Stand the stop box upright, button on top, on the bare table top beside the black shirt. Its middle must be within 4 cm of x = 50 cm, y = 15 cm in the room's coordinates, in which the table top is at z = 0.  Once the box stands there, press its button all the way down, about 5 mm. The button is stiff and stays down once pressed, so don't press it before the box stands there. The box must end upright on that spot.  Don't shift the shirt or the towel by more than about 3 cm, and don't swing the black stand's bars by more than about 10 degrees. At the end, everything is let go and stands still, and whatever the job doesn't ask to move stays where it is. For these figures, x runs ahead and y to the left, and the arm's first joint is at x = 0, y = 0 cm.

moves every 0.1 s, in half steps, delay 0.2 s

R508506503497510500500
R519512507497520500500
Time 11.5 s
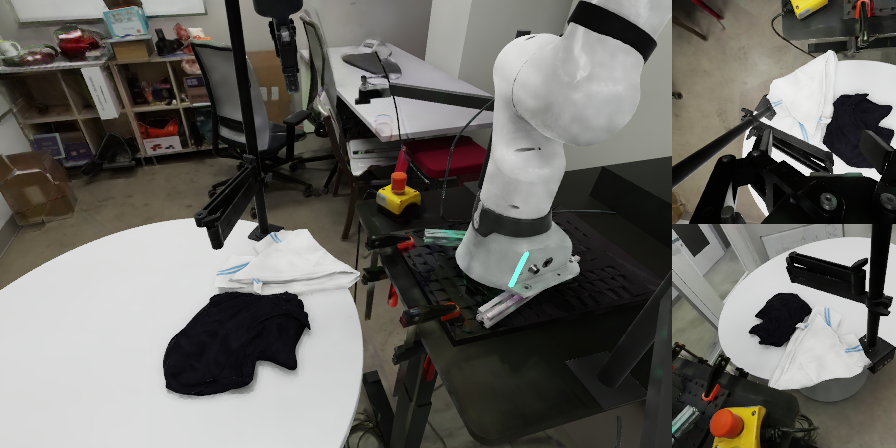C536 R482548417505597522518521404083e594458386

R544530517492536499500
R568544526489546499500
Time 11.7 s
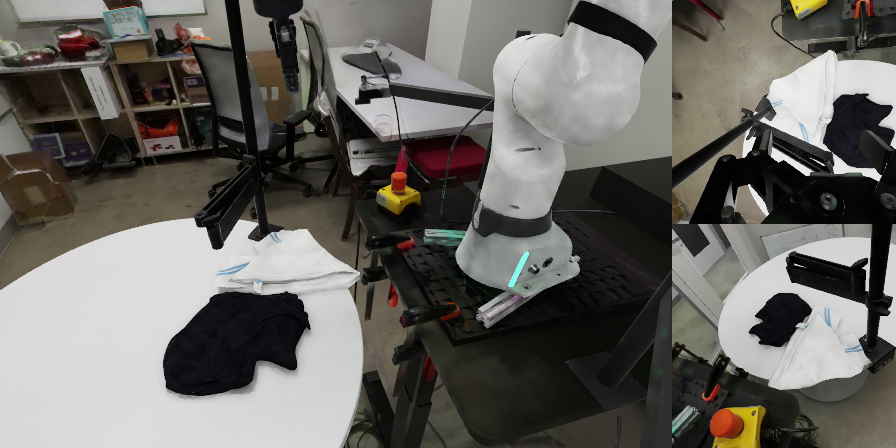C536 R482549417506597522516521403083e594458386

R597560537486556499500
R619572542486562502500
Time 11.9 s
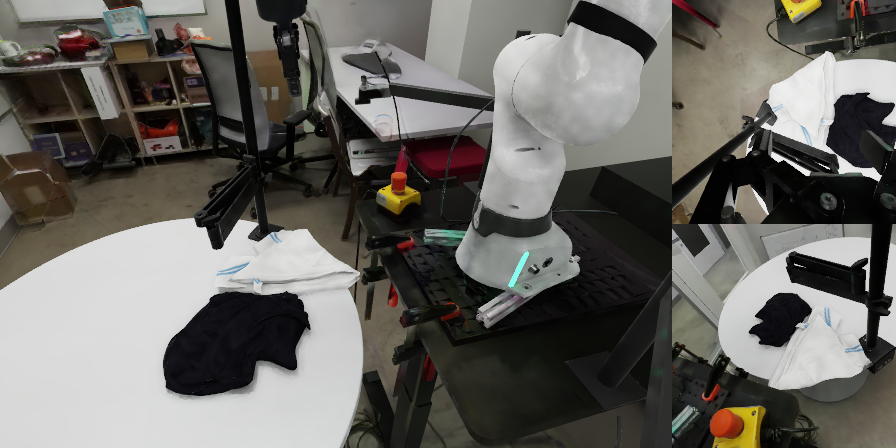C536 R486552419509598520506519402083e595458386

R635578544484568503500
R638584541486570505500
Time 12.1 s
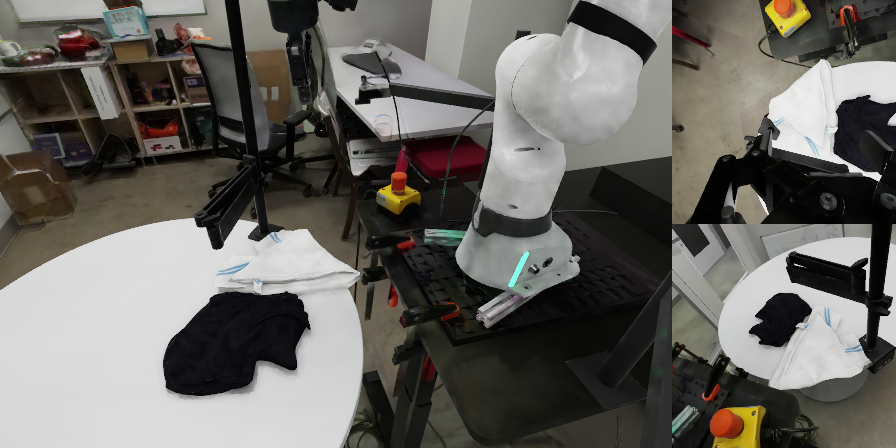C536 R494558423514598515491516402083e597459386

R636586540485574508500
R634588540485574508500
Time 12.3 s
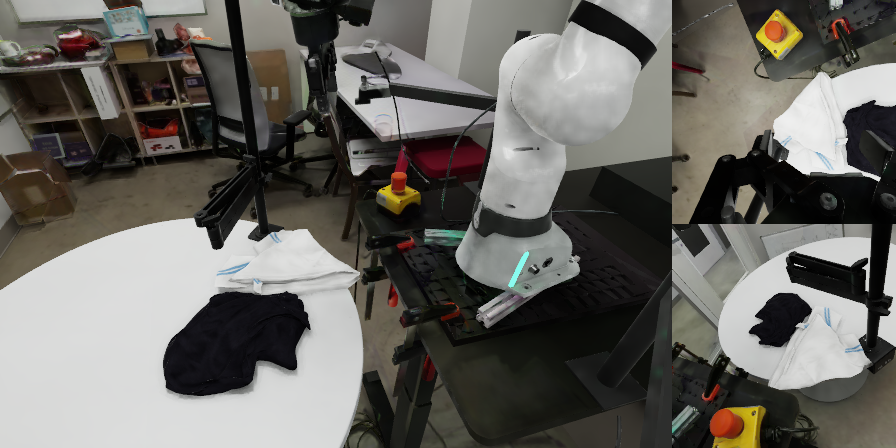C536 R505564428517598509474513404083e600459384

R628592539485574508500
R622596539487574506500
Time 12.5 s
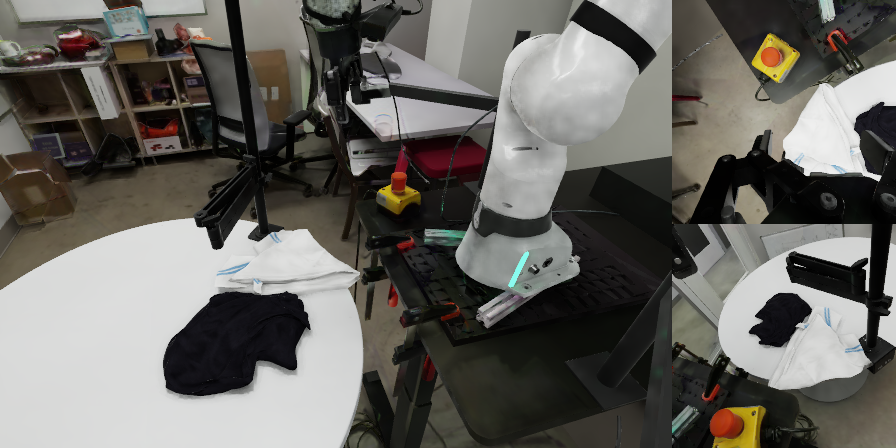C536 R515571432518598502457510410083e603460383

R607594534488570505500
R593592530490566504500
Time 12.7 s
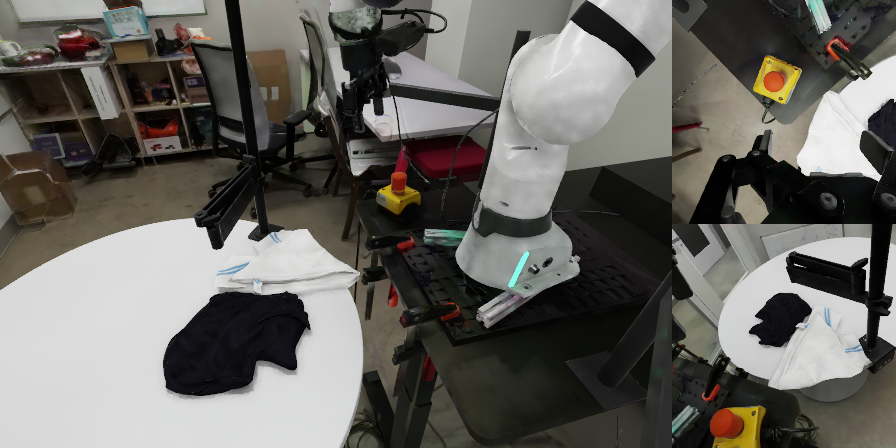C536 R525578435517598495441506420083e605461381

R569582527491560502500
R554576525494554500500
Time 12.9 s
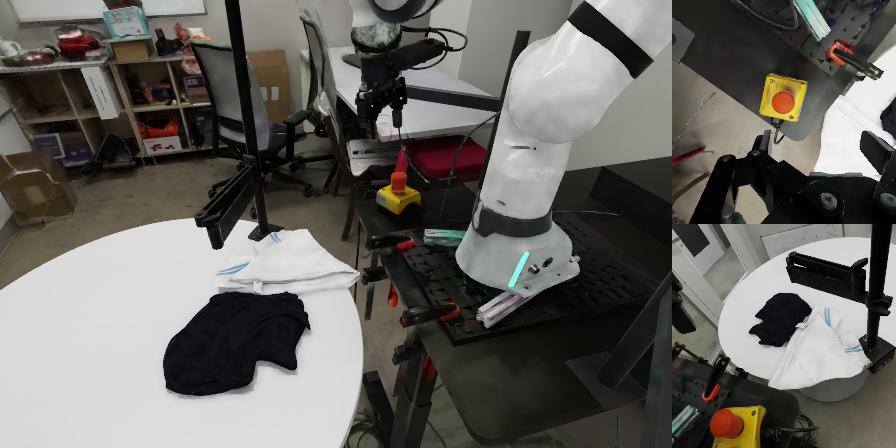C536 R533585437514598488428502431083e605461380

R534560518496542498500
R522546513496532498500
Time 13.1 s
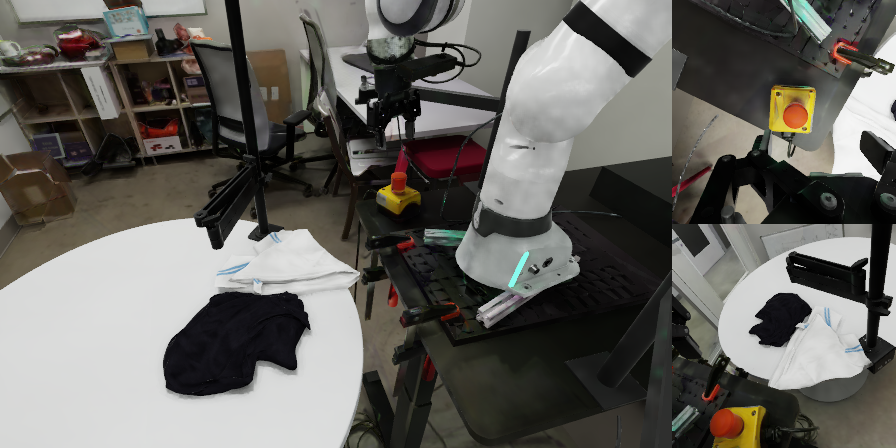C536 R538591439512598484419500442083e603460381

R509530508497520500500
R502516506498514501500
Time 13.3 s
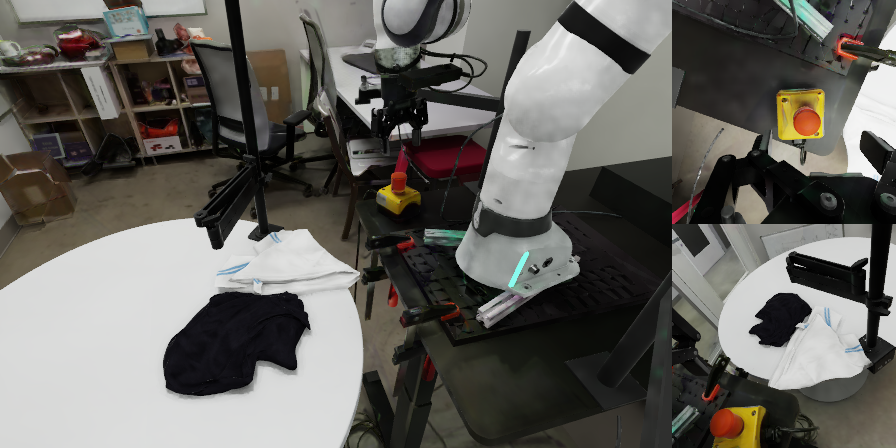C536 R540594440511598482414501448083e600459383

R500508506498508501500
R498502504500506503500
